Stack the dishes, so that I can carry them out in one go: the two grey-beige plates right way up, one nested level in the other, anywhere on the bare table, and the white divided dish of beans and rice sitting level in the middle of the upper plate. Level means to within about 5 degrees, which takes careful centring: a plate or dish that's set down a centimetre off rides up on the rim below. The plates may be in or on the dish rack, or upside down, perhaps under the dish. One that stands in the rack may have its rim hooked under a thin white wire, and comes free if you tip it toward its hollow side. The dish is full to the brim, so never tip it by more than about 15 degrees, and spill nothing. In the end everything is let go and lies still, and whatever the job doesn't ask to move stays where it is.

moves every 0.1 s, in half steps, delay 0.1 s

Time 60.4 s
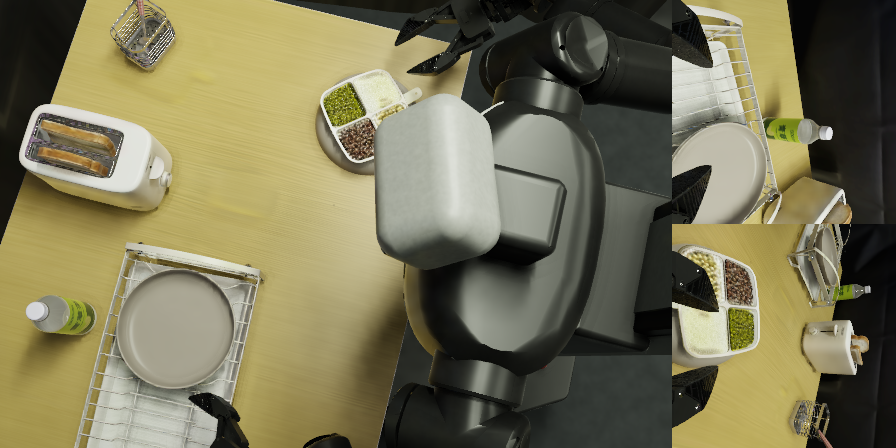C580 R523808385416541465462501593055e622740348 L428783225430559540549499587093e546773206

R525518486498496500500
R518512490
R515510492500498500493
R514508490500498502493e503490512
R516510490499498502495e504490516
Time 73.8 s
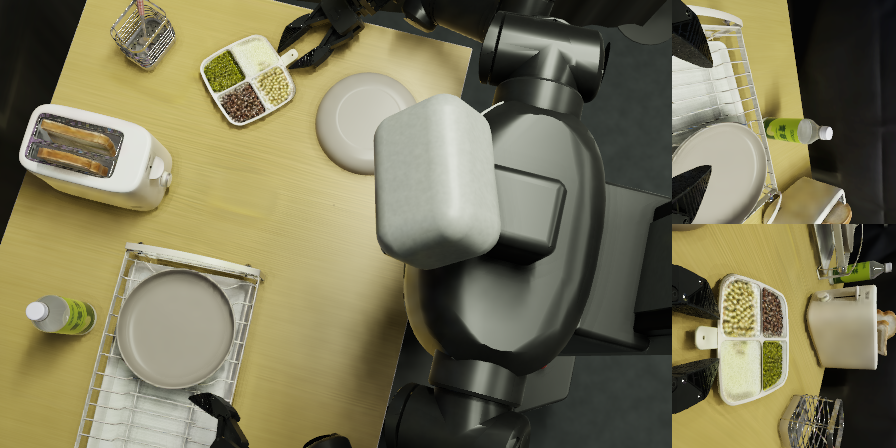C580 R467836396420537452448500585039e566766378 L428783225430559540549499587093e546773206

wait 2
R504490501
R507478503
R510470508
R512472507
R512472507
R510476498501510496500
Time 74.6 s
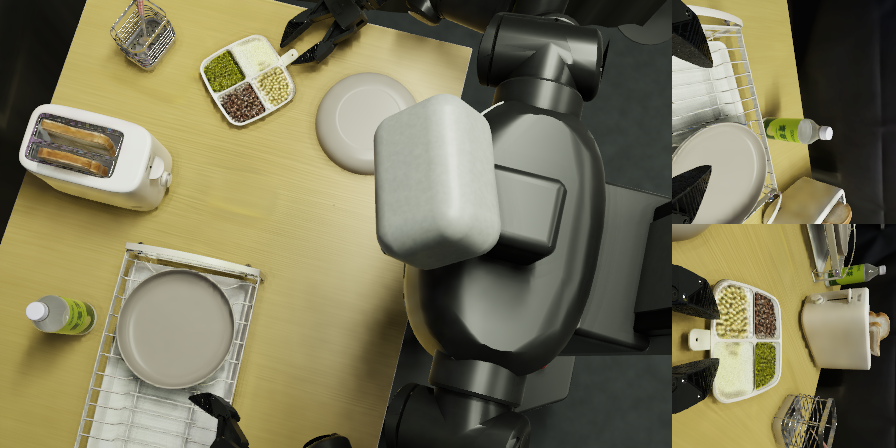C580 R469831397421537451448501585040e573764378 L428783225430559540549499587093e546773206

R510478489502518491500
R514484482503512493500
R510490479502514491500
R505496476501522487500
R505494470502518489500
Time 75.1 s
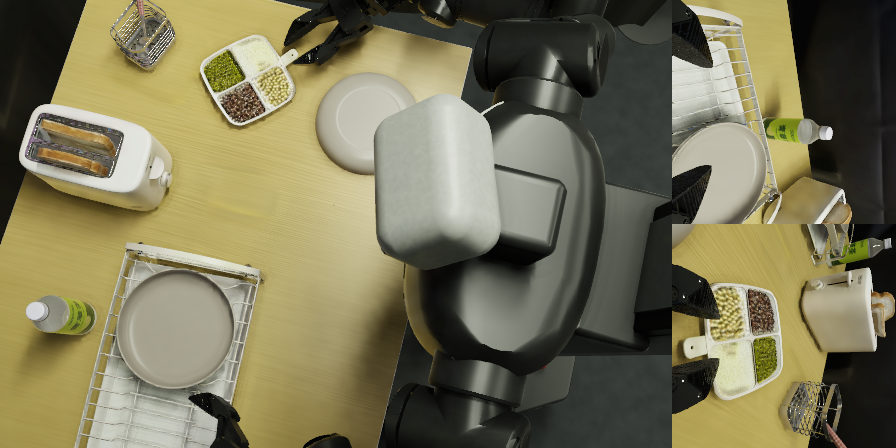C580 R470828395418544464461503592040e587761375 L428783225430559540549499587093e546773206

R508494471502518489524
R504494474503522487524
R504494472502518489518e530500462
R504492472502518489535e523504460
R503494477502522489530
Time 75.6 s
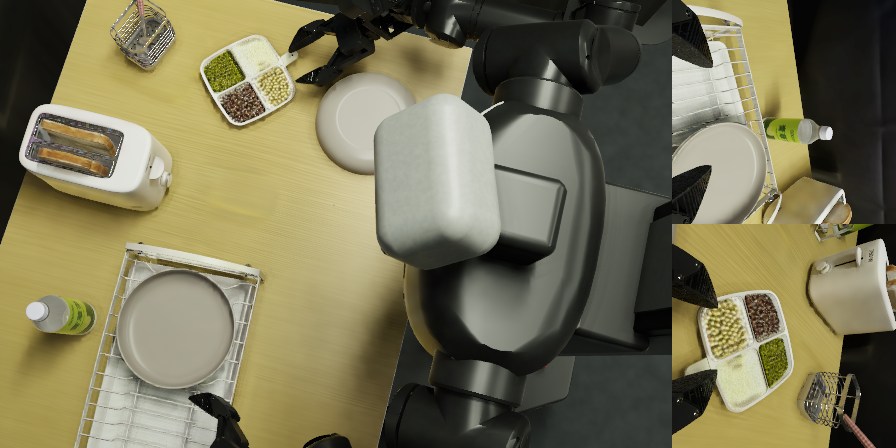C580 R471828389419554480479505598065e597759367 L428783225430559540549499587093e546773206

R500490473502518491523
R500494475502518491509
R501494477502518491500
R500494475500516492500
R499494480500512492500
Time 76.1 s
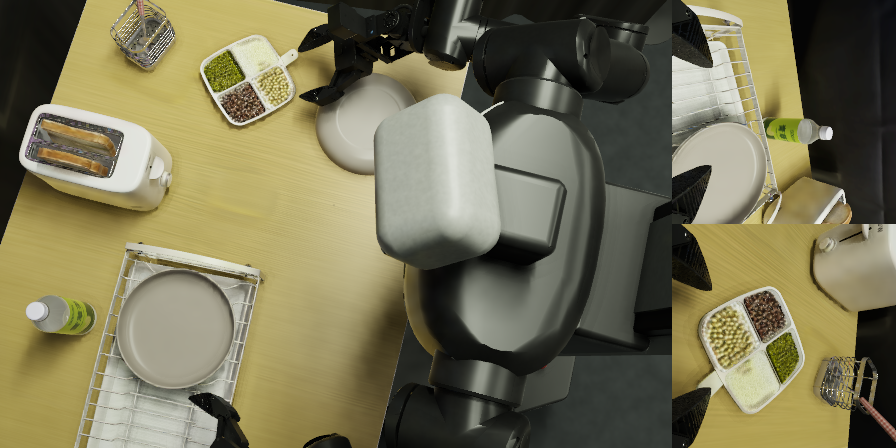C580 R472827384422563495497504600093e600761359 L428783225430559540549499587093e546773206

R500494482501512494500
R496492484501512496500
R498494484501510496500
R497494486501510496500e495504497
R497496488501508496500e496502501
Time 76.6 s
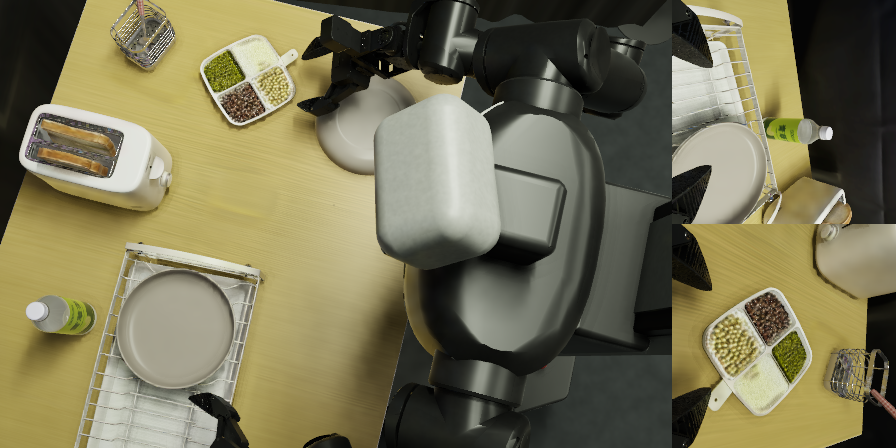C580 R473827380426568504509503600093e599763354 L428783225430559540549499587093e546773206

R497496488501506496500
R498494492501506498500
R498494490500506498500
R500498490499508496500e496502501
R497496488500508498500e495502503
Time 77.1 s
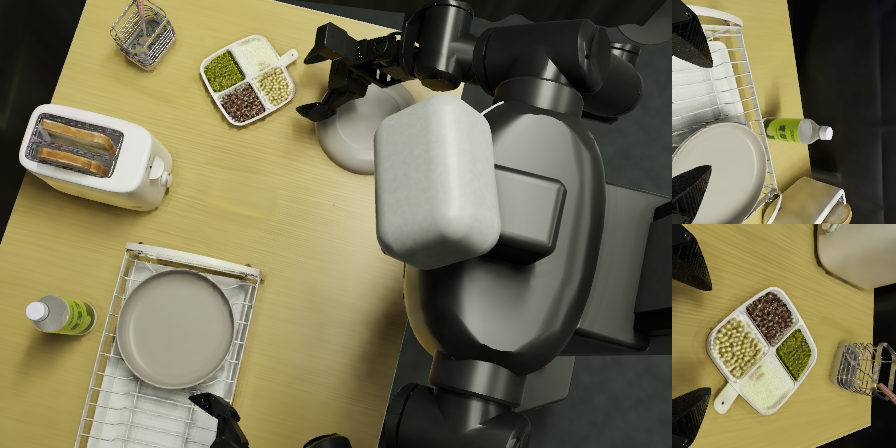C580 R473827378430571509515502599093e597764353 L428783225430559540549499587093e546773206

R498496490501506496500
R500498490501506496500
R495494489501508498500
R499496488501508496500
R495494489500508498500e490506502
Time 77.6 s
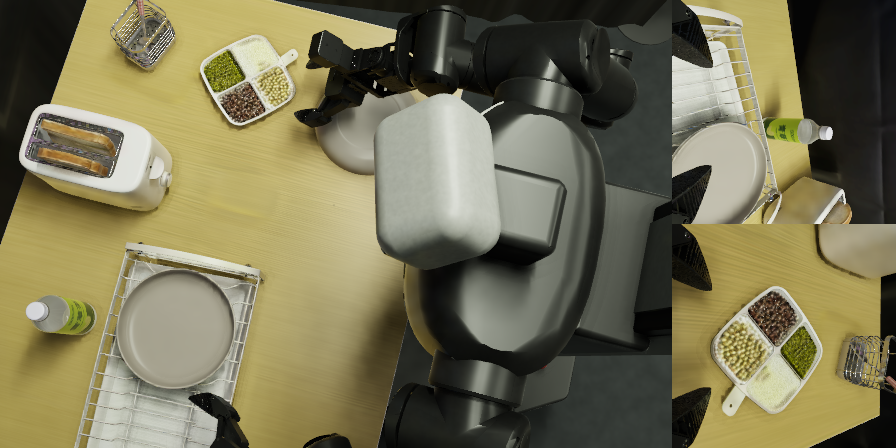C580 R474827376434574515522500598093e596766351 L428783225430559540549499587093e546773206

R494494493e497500513
hold
hold
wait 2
R500512500
R502524500
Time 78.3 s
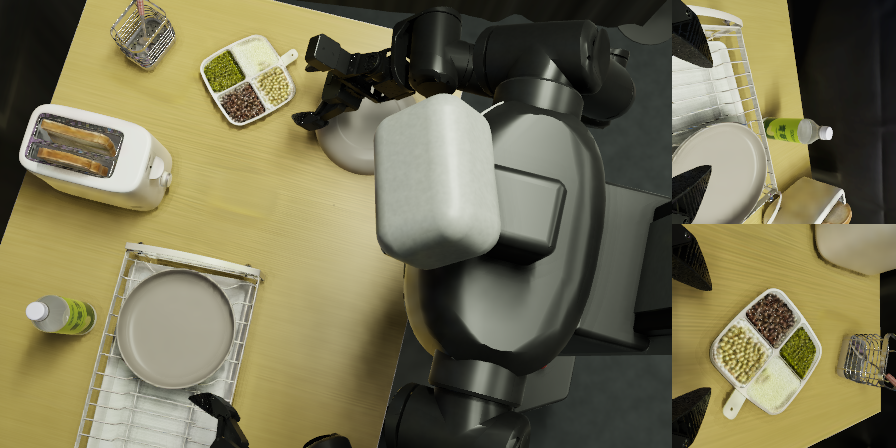C580 R473826375434574517525500597093e595766352 L428783225430559540549499587093e546773206

R504534499
R503534497
R501532498e500496518
R501530498e499496521
R504524501
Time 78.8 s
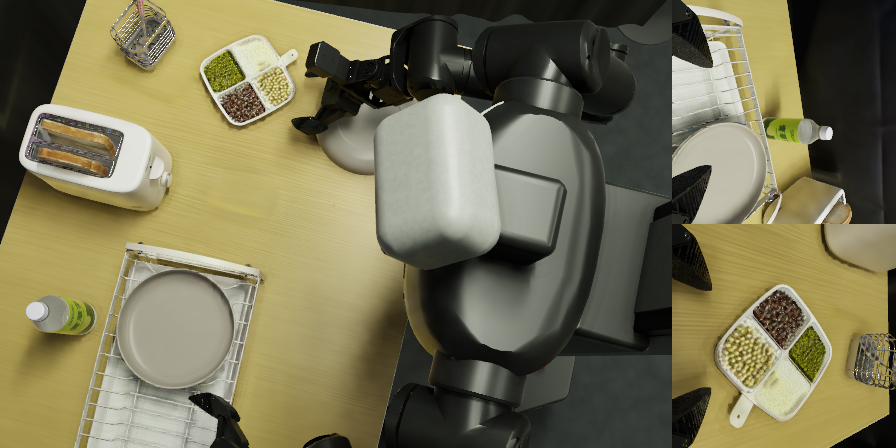C580 R473833375434573517525500597093e595766353 L428783225430559540549499587093e546773206

R506524499
R504526499
R505530497
R515518494e509492510
R525506492e521484511
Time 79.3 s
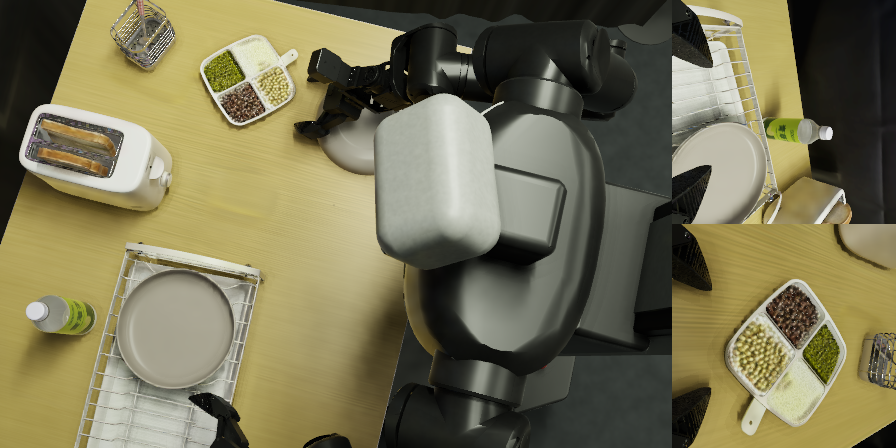C580 R474839375434573517525500597093e596765354 L428783225430559540549499587093e546773206

R529504493
R529502491
R529500491
R531500493
R529498493
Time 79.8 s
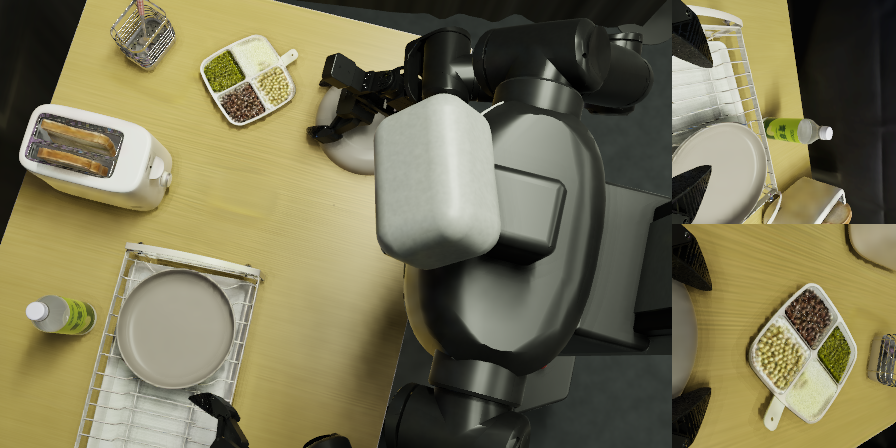C580 R480840373434574516525500597093e601761355 L428783225430559540549499587093e546773206

R520500497
R522500497
R527500494
R533502492e524478507
R533502492e522478507
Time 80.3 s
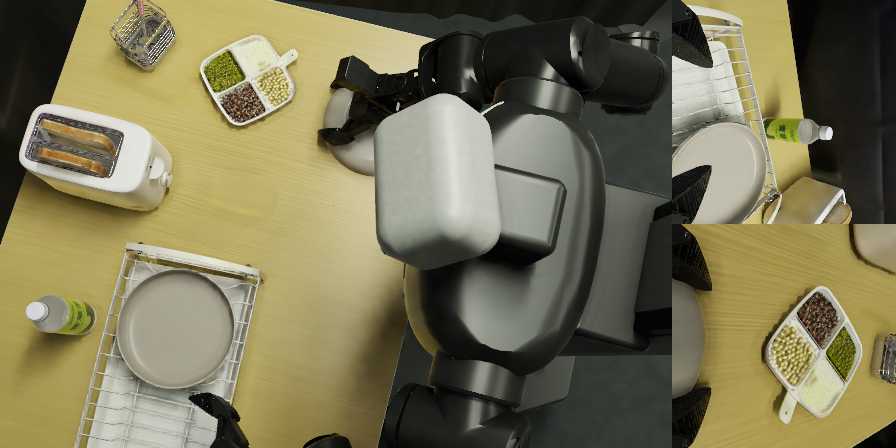C580 R486839372434573517525500597093e606757354 L428783225430559540549499587093e546773206

R525502494
R525502492
R529500493
R533502492
R533502492
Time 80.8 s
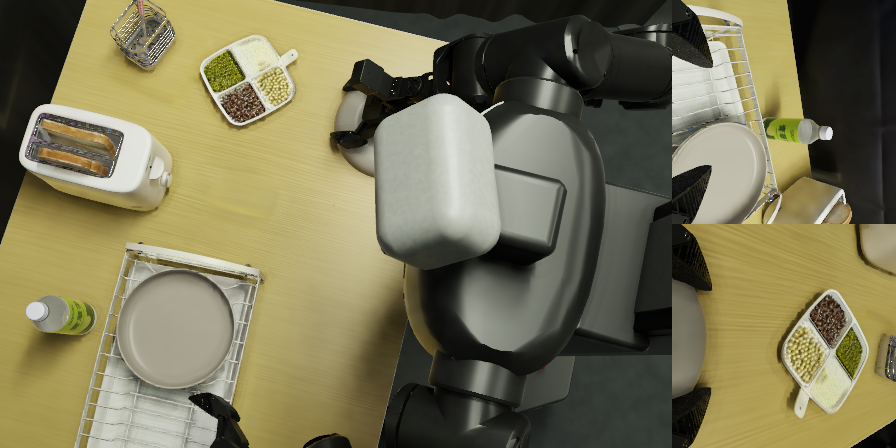C580 R492839370434573517525500597093e611753354 L428783225430559540549499587093e546773206

R525502494
R525502494
R527500494
R533502492
R535502492
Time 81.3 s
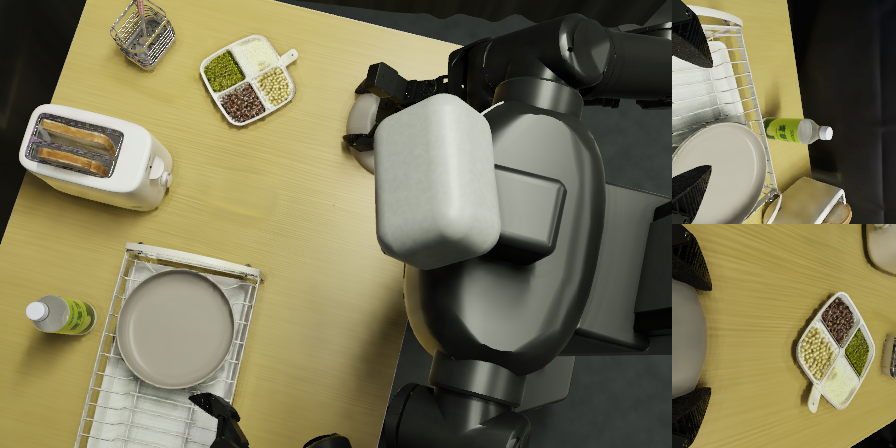C580 R498838368434573517525500597093e615748352 L428783225430559540549499587093e546773206

R525502492
R525502492
R527500494
R533502490e517474502
R533502492e515474503
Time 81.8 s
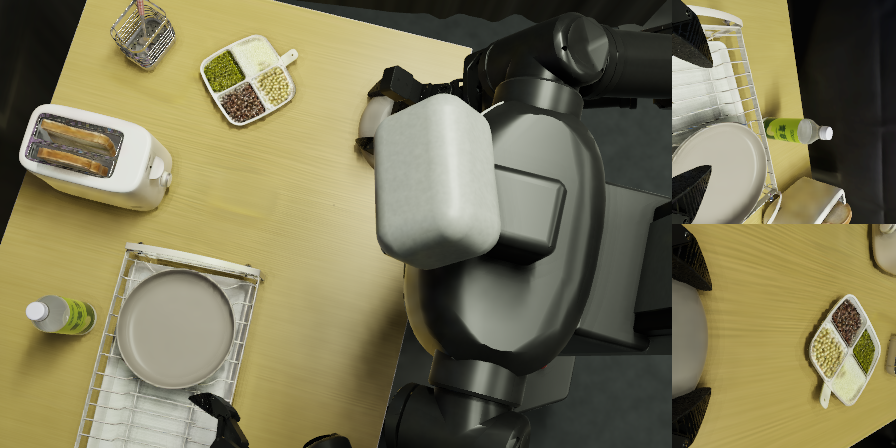C580 R504838367434573517525500597093e619743351 L428783225430559540549499587093e546773206

R525504492
R519492493
R513480495
R508472500
R504470501
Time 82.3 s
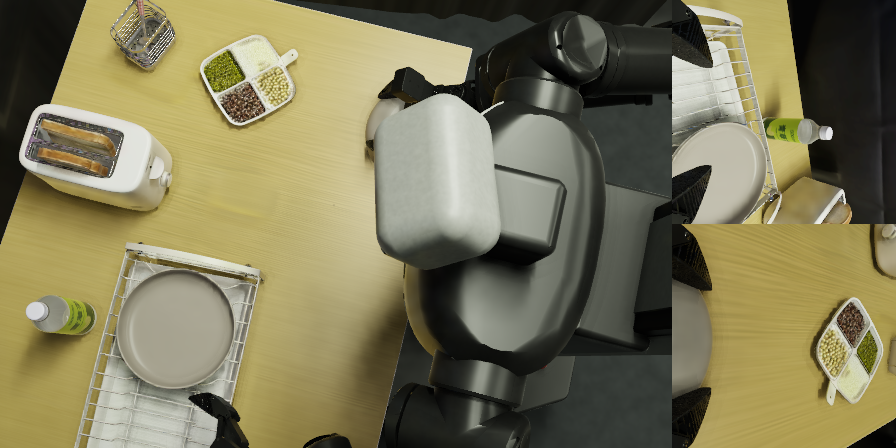C580 R509836365434574516525501597093e622738351 L428783225430559540549499587093e546773206

R504474501
R506474501504498499500
R510472500506496499500
R510470498506494501500
R510470500506494501500
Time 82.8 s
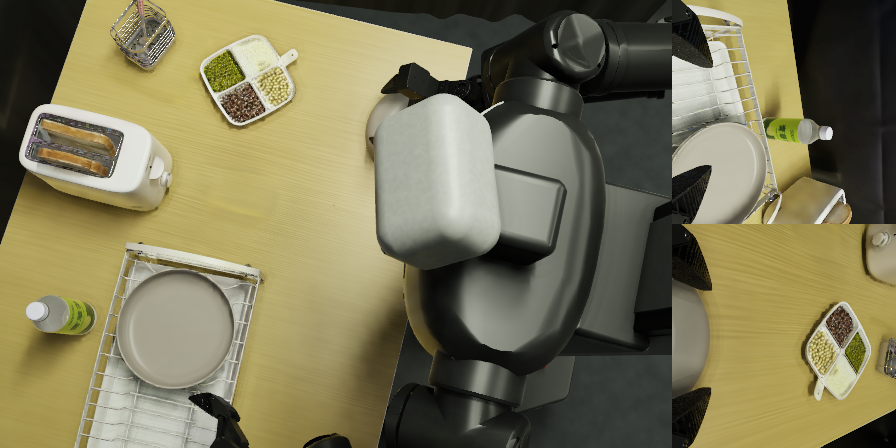C580 R510829365434573517523498597093e625733352 L428783225430559540549499587093e546773206

R508478500504496501500
R514484499509492502500
R521488495515486501500
R530492489515484501500
R528492489513488501500
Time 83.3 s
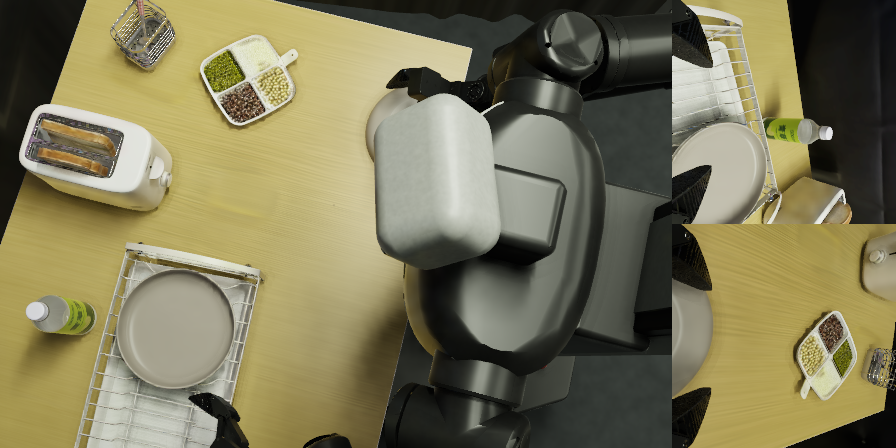C580 R513823365431570518515489598093e627726354 L428783225430559540549499587093e546773206

R531496491512488499500
R529492491515486501500
R533492492516486500500
R529496491512488499500
R527496492512488499500
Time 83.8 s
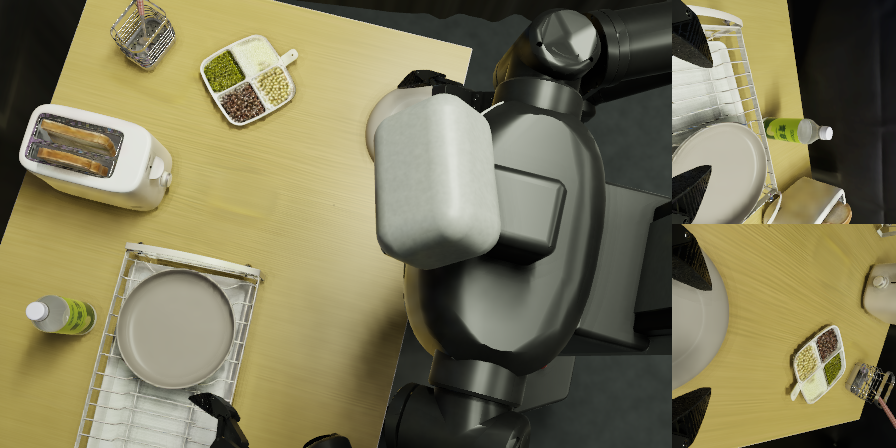C580 R519821363428567519504477597093e629717356 L428783225430559540549499587093e546773206

R529492493516488500500e505474495
R533494492516486500500e506474492
R529498493513490501500
R528498496515490501500
R529496493516488500500
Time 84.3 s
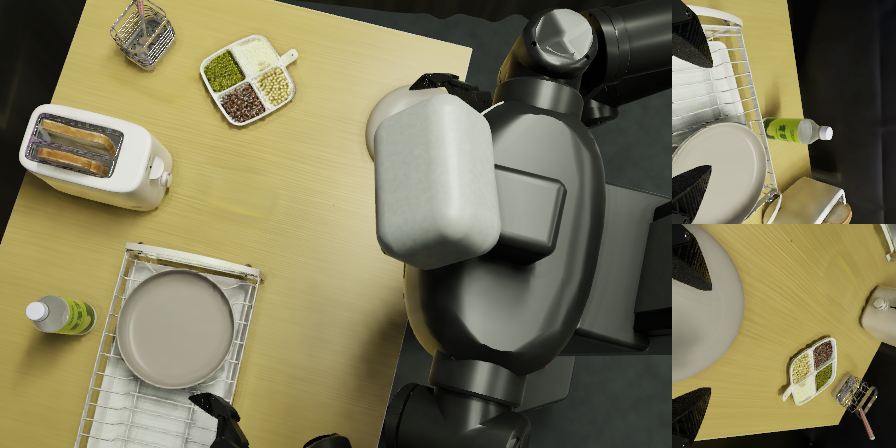C580 R525819361425563519494464593093e630711356 L428783225430559540549499587093e546773206

R531496491516486500500
R525498492513490501500
R525498494515490501500
R529496493516488500500
R533496490516488500500
